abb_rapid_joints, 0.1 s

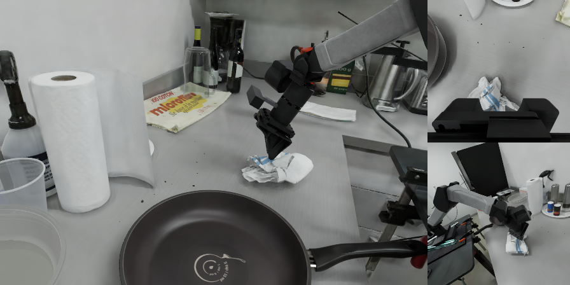R joints -34 158 122 -37 -20 -48, 464 -280 67, 42 14 -90, 29 -96 -1, 26. Camera 432 392 434, 25 -85 -47, -95 -31 7
MoveAbsJ [-34.2,157.9,121.7,-37.0,-20.5,-48.1], vmax, fine, tool0;
g_MoveTo 26.4;

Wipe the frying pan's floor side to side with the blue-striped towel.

MoveAbsJ [-34.2,157.9,121.4,-37.0,-20.5,-48.1], vmax, fine, tool0;
g_MoveTo 23.8;
